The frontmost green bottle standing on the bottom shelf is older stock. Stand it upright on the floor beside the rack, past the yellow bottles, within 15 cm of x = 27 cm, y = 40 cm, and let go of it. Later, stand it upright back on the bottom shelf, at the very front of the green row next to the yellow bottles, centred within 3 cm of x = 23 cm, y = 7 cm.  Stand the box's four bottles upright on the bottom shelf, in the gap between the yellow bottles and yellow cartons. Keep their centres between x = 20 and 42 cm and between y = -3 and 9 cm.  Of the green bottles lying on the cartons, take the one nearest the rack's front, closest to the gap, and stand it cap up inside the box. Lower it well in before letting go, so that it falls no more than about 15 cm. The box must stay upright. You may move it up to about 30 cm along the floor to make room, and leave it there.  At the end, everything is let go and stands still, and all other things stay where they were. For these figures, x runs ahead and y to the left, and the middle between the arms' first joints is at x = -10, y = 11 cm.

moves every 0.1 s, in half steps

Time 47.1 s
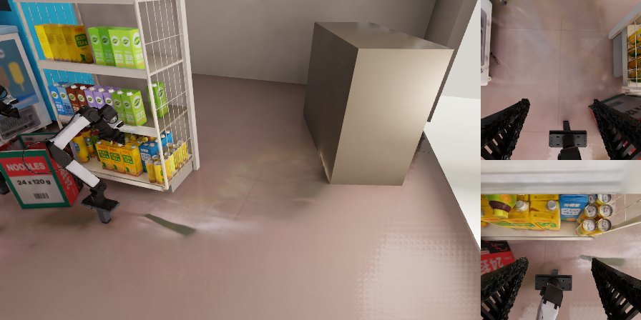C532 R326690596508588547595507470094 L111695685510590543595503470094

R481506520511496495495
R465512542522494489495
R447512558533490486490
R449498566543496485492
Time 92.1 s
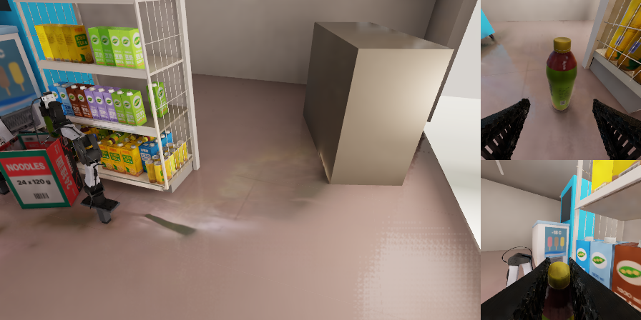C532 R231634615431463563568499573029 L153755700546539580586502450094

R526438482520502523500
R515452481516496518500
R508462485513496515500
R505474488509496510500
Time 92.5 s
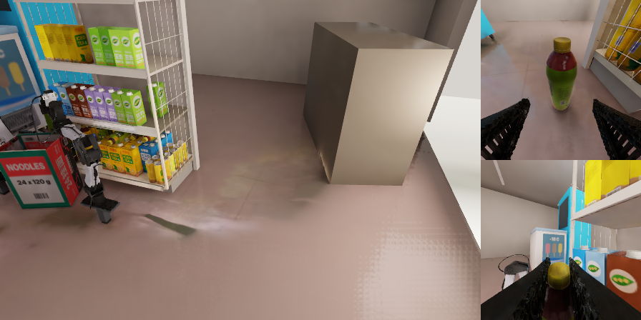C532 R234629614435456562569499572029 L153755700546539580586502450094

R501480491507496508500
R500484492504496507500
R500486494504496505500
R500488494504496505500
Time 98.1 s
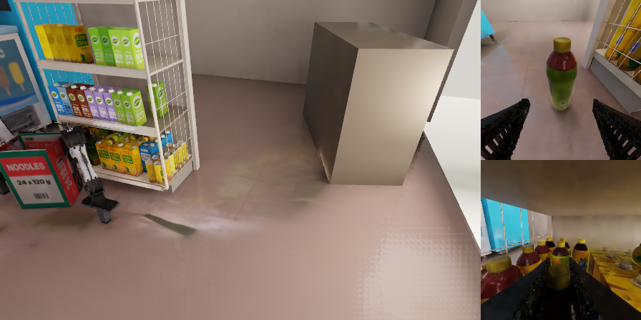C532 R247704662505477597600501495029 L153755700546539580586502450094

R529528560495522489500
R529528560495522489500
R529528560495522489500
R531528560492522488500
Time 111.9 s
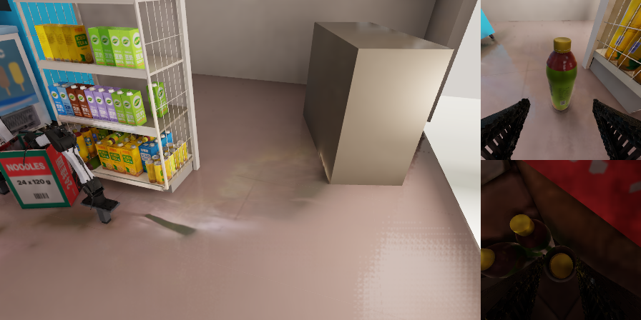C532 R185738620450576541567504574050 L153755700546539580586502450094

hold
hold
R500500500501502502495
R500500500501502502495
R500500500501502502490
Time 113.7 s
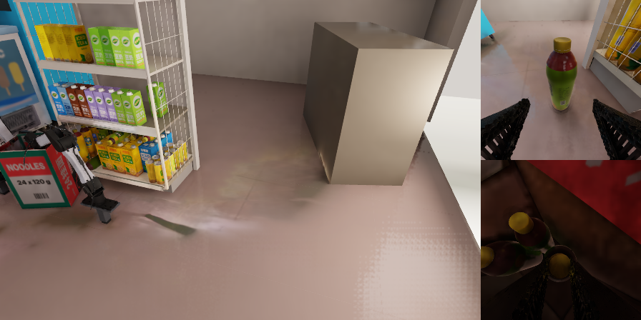C532 R186739619451578540567504574030 L153755700546539580586502450094

R529358464510494514500
R514360477515494521500
R501318483523492535500
R489326493526494538500
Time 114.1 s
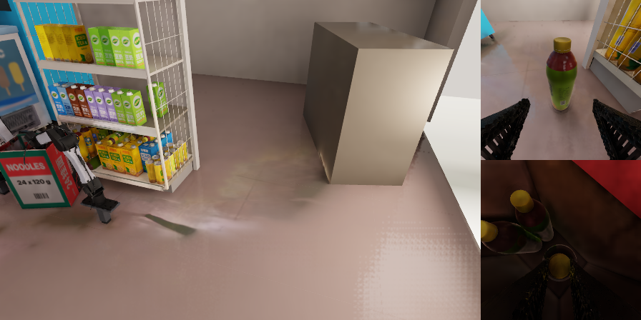C532 R193737614456582536567502575030 L153755700546539580586502450094

R483326499526494538500
R474336504527496540500
R471350507526496538500
R471356509524496537500
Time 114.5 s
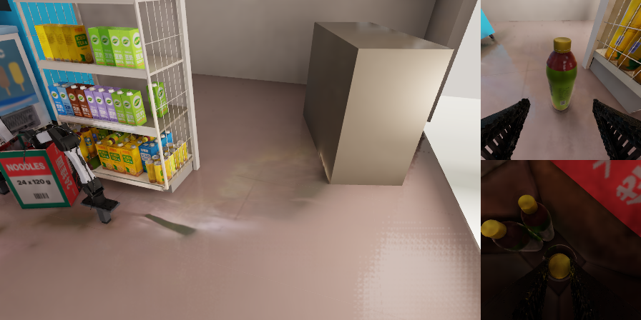C532 R194733613455581537566502575030 L153755700546539580586502450094

R471356509524496537500
R487318498531496545500
R487328500528498544500
R489352504524500539500
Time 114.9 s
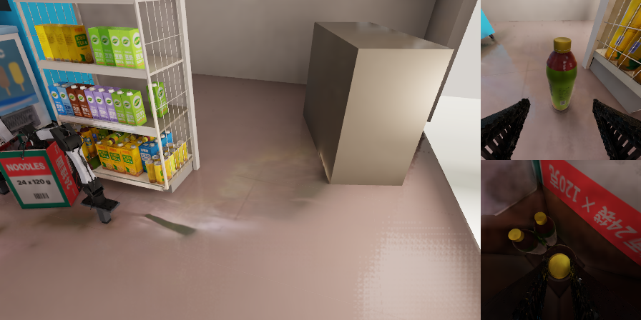C532 R194720611446574540563504578030 L153755700546539580586502450094

R502358501526500536500
R517358495528500535500
R531336484533500540500
R524350489528500537500
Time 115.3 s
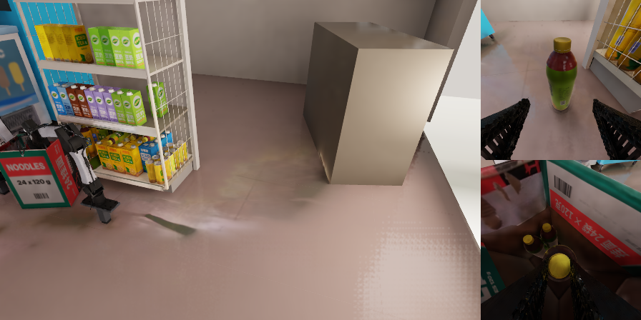C532 R198707608439567543561503579030 L153755700546539580586502450094

R520334490532502544500
R519328494536502550500
R520318496540502555500
R511342503534504550500
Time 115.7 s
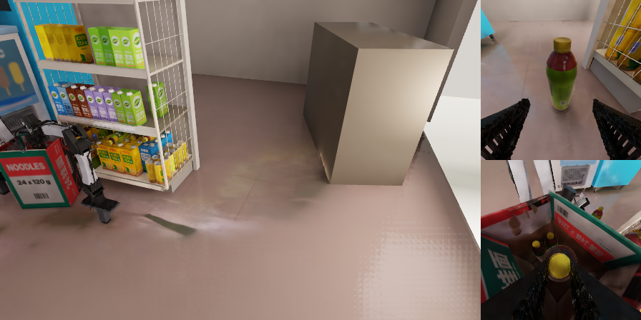C532 R203692604432556547558502581030 L153755700546539580586502450094

R507322508539504557500
R496350514533504553500
R503330516539504559500
R500348515534504555500
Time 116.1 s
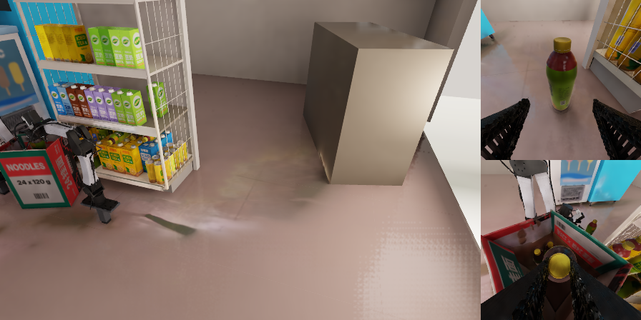C532 R205683603427546551557500582030 L153755700546539580586502450094

R509318516538506564500
R507330517535506558500
R505346515532506555500
R514322517536506562500
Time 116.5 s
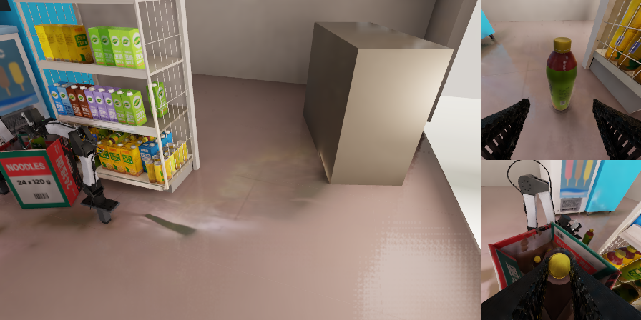C532 R205676603424538553557499582030 L153755700546539580586502450094

R512334517533506559500
R512344517530506556500
R524316516536506562500
R523330514533506559500
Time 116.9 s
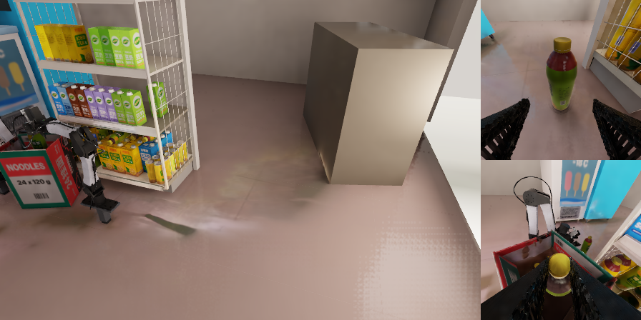C532 R205670603422530555557498582030 L153755700546539580586502450094

R521340514530506556500
R521350512527506552500
R527320515533506561500
R527328515533506559500
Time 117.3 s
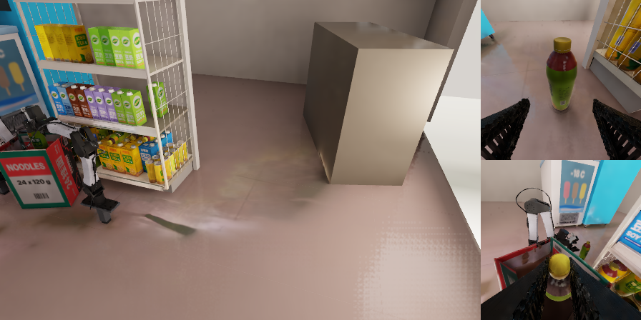C532 R206665604421523556557497582030 L153755700546539580586502450094

R527334513530506556500
R528342508527504554500
R526350502526504551500
R526354502524504549500
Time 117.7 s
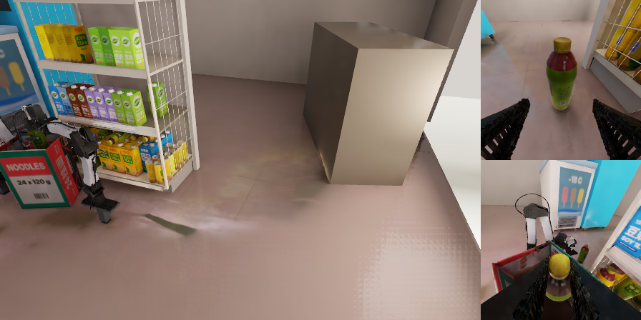C532 R206663605420520557558497581030 L153755700546539580586502450094

R526356502524504549500
R535314506533504561500
R529324506532504557500
R521348502529502552500
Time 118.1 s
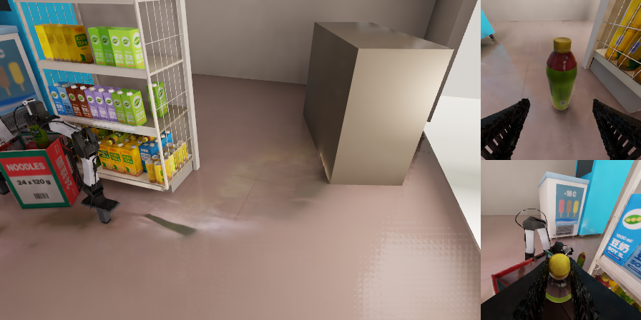C532 R210652607421507560560498580030 L153755700546539580586502450094

R527346500533500553500
R535342504536500556500
R560344513543504558500
R552360505539502553500
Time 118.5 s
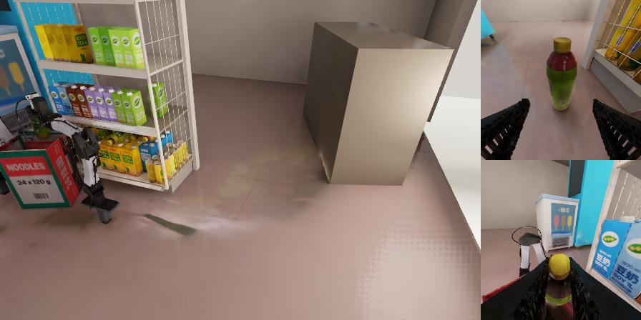C532 R215640611424492564565499576030 L153755700546539580586502450094

R572360497544502555500
R567394488541498550500
R555430489536496543500
R539462490531494532500
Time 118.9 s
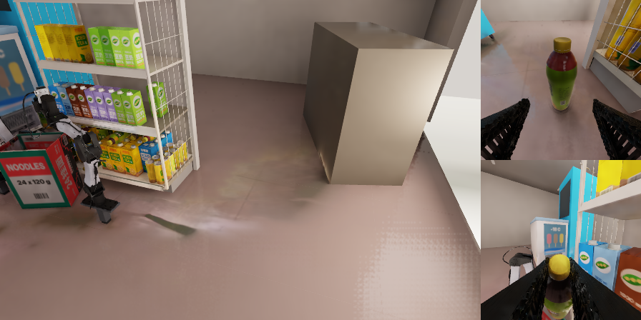C532 R228628613432470567570500572030 L153755700546539580586502450094

R519478492525492526500
R507484489523488520500
R504482486520488519500
R507478483520488519500
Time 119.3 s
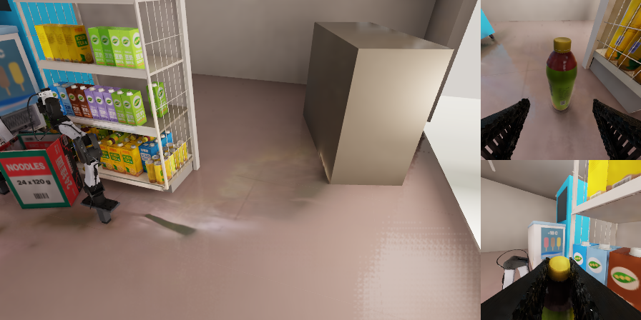C532 R231630614434465567571500570030 L153755700546539580586502450094

R511476482520488519500
R511478482520488519500
R508482485518490517500
R500486485515488516500
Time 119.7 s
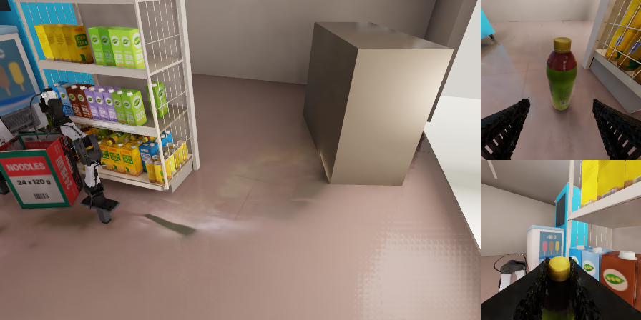C532 R235628614437459566572499569030 L153755700546539580586502450094

R491490486512488513500
R486494488512486511500
R486496488511488509500
R486496488511488509500
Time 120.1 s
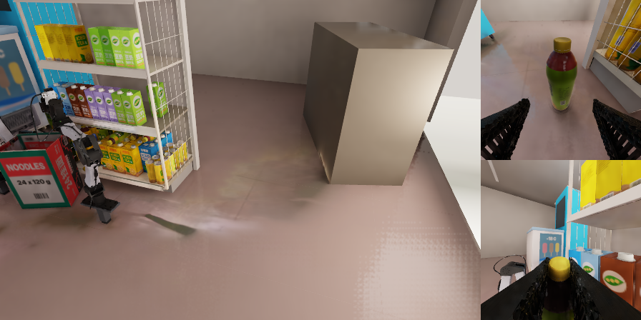C532 R235627614437457565572499570030 L153755700546539580586502450094

R486496490509488510500
R488494489509488508500
R493488492507492508500
R498484494507496508500
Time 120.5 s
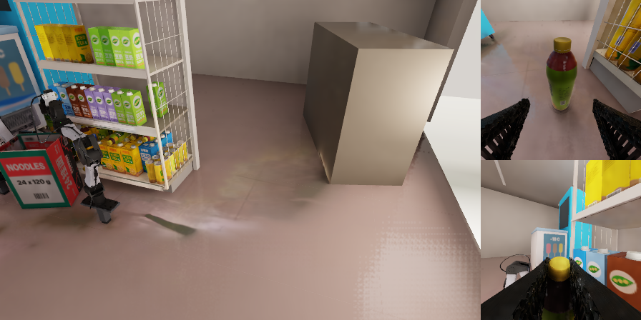C532 R234628613434456561568499573030 L153755700546539580586502450094

R501484498507498508500
R502488499506500506500
R501490502504502505500
R501492504504502505500
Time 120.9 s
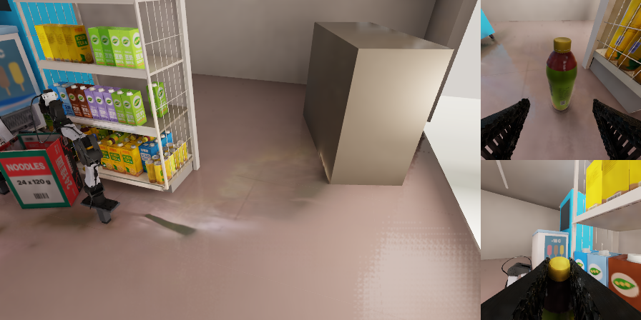C532 R234628612434455560567499574030 L153755700546539580586502450094

R501492504504502505500
R502492501504502505500
R504490501504502505500
R508486498504502505500
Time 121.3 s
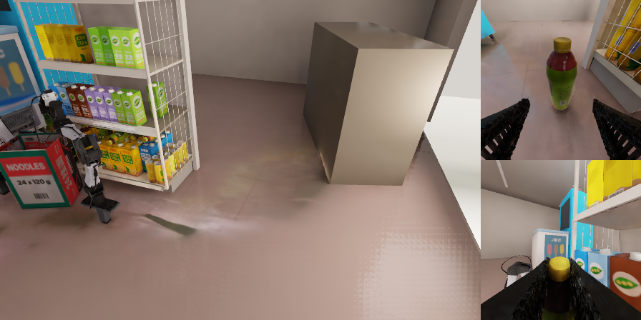C532 R233629613433455560567499574030 L153755700546539580586502450094

R510484497504502507500
R510484497504502507500
R509484495504502507500
R521502500510506512500
R533520505518510517500
R553530509517516516500
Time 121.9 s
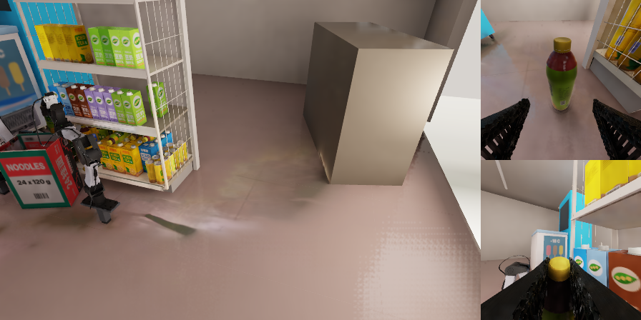C532 R233634615435453561569499572030 L153755700546539580586502450094

R575522506514522512500
R598494491511528509500
R608500490502534499500
R578526501496532495500
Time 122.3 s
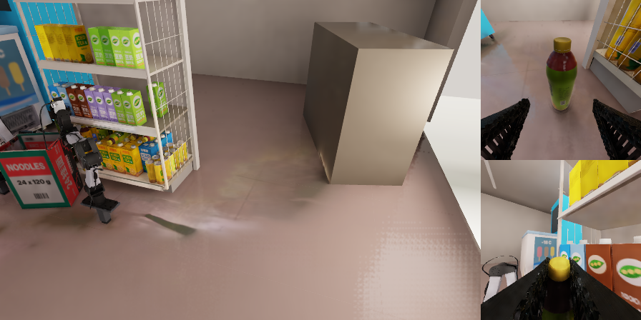C532 R245637616445449566577500563030 L153755700546539580586502450094

R541556510493526492500
R507584523489520491500
R494572521491514490500
R491564517494512494500
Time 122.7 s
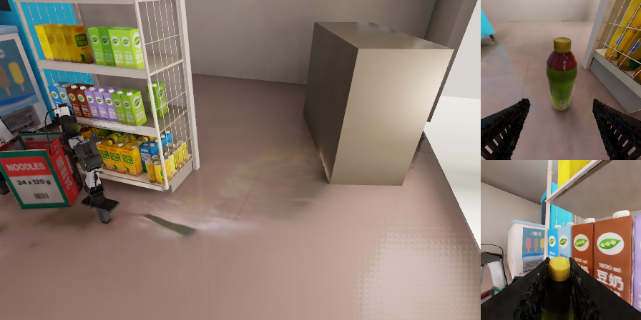C532 R248650621451458576584499554030 L153755700546539580586502450094

R488550510499510498500
R486556509502508501500
R489540504504506501500
R490544507502506501500
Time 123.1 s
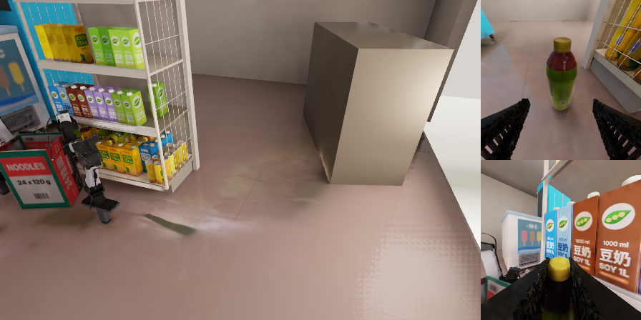C532 R246663624453463580587499550030 L153755700546539580586502450094

R494544506502508501500
R492550507503508503500
R492538502502506501500
R492544507500506500500
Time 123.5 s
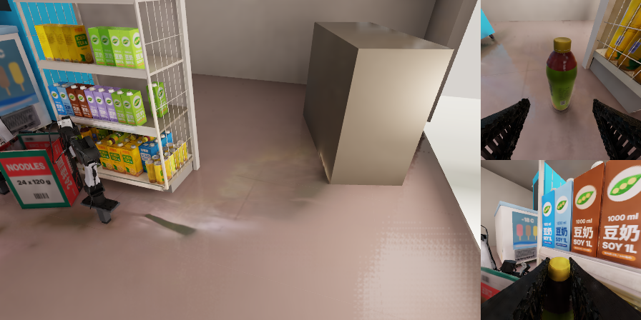C532 R244673627456467584589499546030 L153755700546539580586502450094

R493546511500508500500
R490554516500508500500
R491544511500506500500
R488546516498506499500
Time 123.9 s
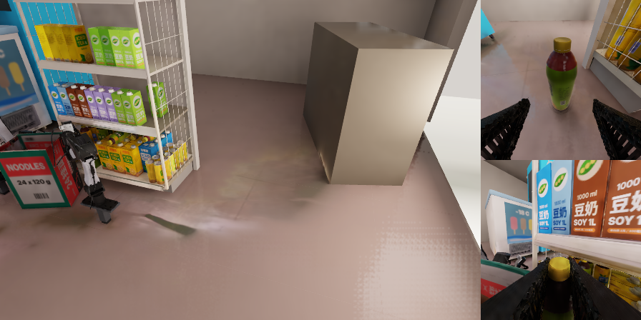C532 R243684631459472587591498542030 L153755700546539580586502450094

R489544524498508501500
R485548534499508502500
R489538526498506501500
R494534535499506502500
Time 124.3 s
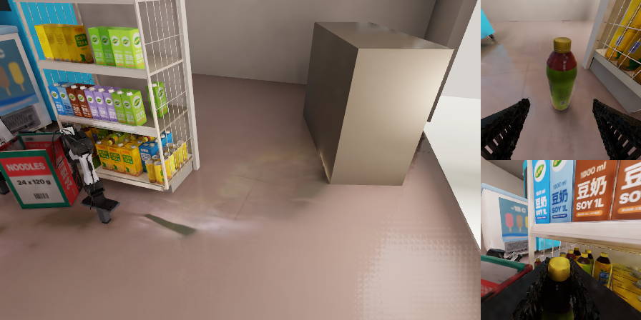C532 R241690635463472588592499539030 L153755700546539580586502450094

R491554553493508498500
R489574572488510495500
R488578564484508490500
R493594571480506483500
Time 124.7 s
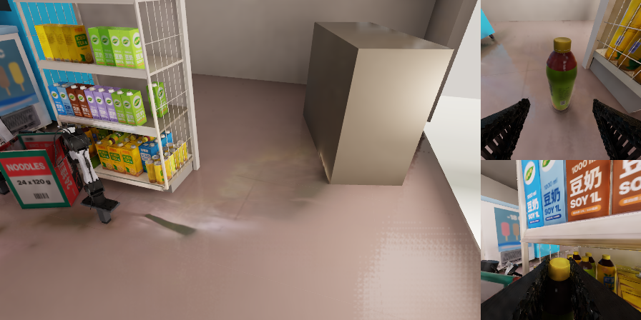C532 R241690641468464587593506537030 L153755700546539580586502450094

R496606583478508477500
R499614599477510474500
R501608604479510473500
R505594603482510476500
